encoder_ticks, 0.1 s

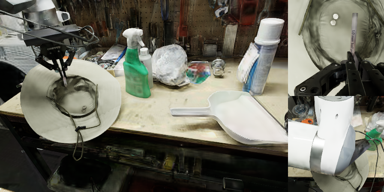R joints 20 -11 -37 -136 -8 128 -53, 455 -140 141, -1 0 -100, -66 75 1, 7. Camera -21 -613 430, 77 28 -57, 28 -95 -9
2280,1925,1631,496,1954,3510,1446,7

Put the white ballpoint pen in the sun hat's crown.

2278,1930,1601,437,1951,3583,1373,0
